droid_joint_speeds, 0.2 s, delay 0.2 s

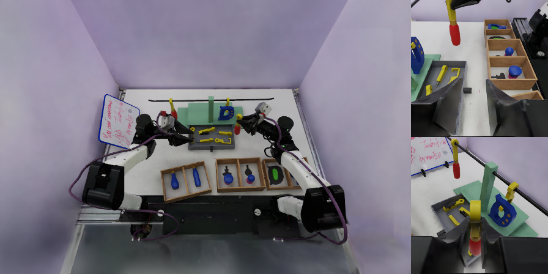R joints 7 68 39 28 -45 -6, 342 -141 256, 61 79 -1, 79 -60 9, 12. L joints -12 82 41 42 77 -1, 278 76 228, 1 -100 -1, -100 -1 -1, 35. Camera -165 7 950, 52 1 -86, 0 -100 -1

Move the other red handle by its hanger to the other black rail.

[0.27, 0.20, 0.13, 0.08, -0.19, 0.05, 1.00, 0.00, 0.00, 0.00, 0.00, 0.00, 0.00, 0.61]
